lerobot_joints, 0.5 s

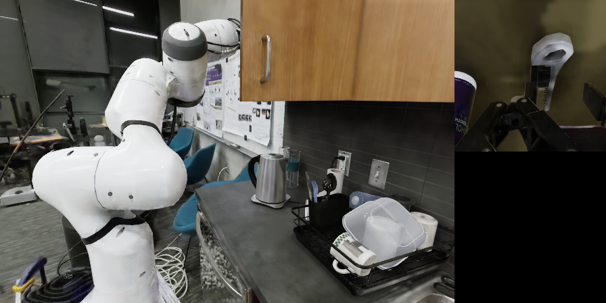R joints -135 -46 100 -55 46 104 6, 789 37 565, 49 -15 -86, 32 95 2, 58. Camera -98 -408 519, 65 72 -24, 74 -67 -1
{"j1.pos": -135.2, "j2.pos": -46.1, "j3.pos": 100.0, "j4.pos": -55.4, "j5.pos": 46.2, "j6.pos": 104.2, "j7.pos": 6.0, "grip.pos": 65}

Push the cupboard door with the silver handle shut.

{"j1.pos": -112.9, "j2.pos": -40.6, "j3.pos": 85.2, "j4.pos": -72.2, "j5.pos": 40.5, "j6.pos": 106.6, "j7.pos": 4.2, "grip.pos": 65}
